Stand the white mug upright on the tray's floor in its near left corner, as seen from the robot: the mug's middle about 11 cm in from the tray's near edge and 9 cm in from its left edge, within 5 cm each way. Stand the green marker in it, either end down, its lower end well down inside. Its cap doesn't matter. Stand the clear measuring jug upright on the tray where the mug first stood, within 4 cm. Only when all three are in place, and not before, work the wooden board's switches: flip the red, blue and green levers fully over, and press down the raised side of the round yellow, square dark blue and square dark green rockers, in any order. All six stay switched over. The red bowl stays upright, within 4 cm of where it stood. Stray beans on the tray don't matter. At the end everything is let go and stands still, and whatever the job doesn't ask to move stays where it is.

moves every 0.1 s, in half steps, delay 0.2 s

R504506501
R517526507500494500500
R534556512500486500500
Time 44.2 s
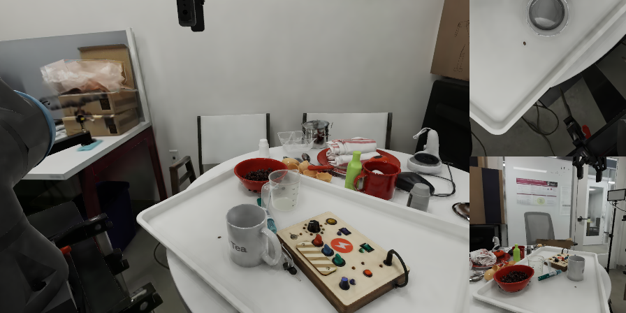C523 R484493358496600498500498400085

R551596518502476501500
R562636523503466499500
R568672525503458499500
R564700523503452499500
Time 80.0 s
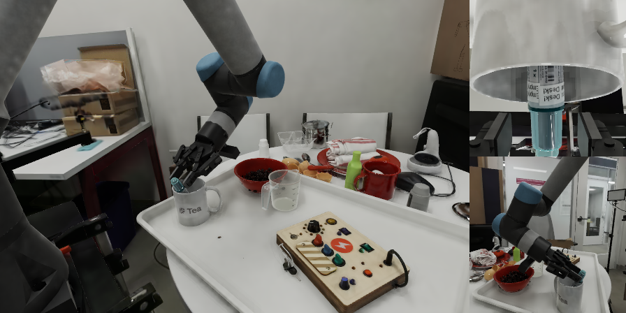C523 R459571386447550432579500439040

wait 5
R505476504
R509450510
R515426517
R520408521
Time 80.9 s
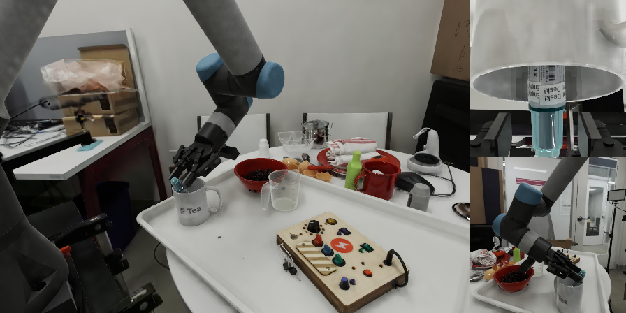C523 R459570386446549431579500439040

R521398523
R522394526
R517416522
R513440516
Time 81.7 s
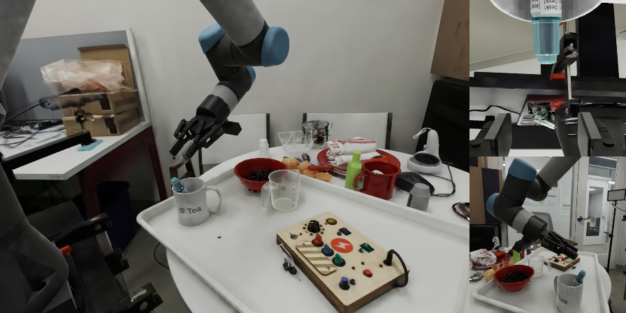C523 R462553389446549431579500438040

R504494506
R503496503
hold
hold
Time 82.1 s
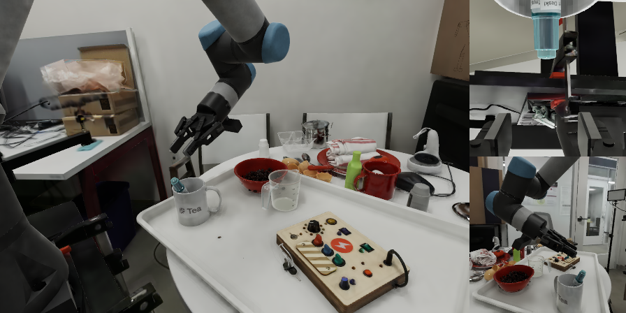C523 R462552390446550432579500438040

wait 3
R502506501501500498500
R512514503506502496500
R526528504514506493500
R545544507522512487500
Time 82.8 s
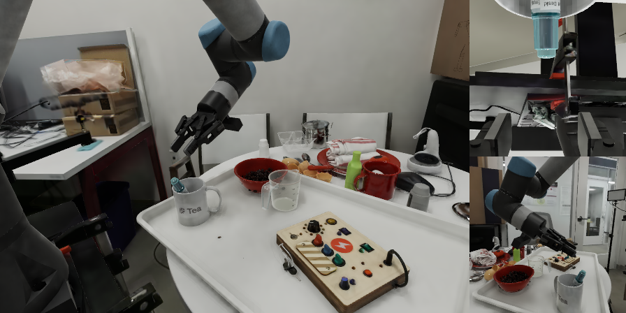C523 R463552390447550432579500438040

R566558512532516480500
R587568513540520475500
R608576515547524469500
R627576516552526463500
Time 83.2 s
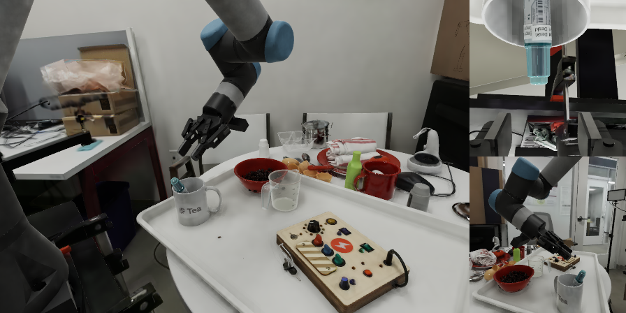C523 R469557392447560440576502435040

R645572515556528458500
R659564512557528454500
R668552505556528451500
R673540498555526449500
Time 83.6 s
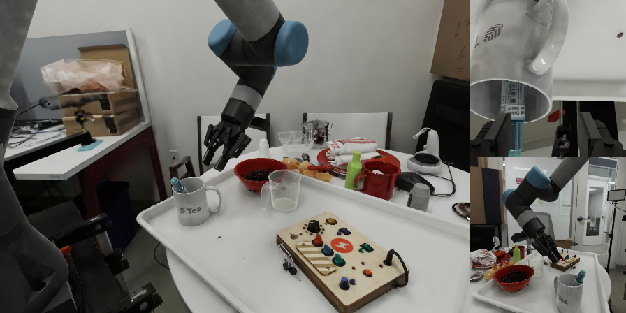C523 R484567394453579461569505428040

R674526490553524448500
R668512483549522447500
R658500477544520449500
R643490471539518451500
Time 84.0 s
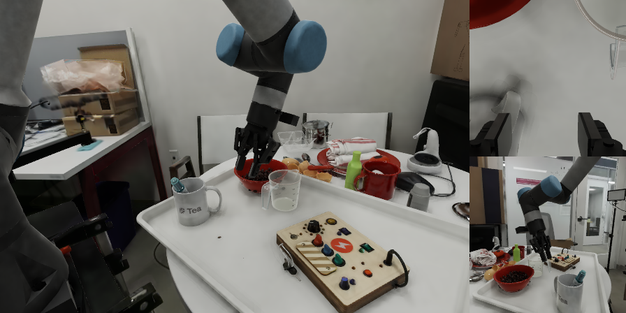C523 R505571395469594485563509422040

R624484470532514457500
R600484471525512465500
R572486477517508474500
R544492481510506485500
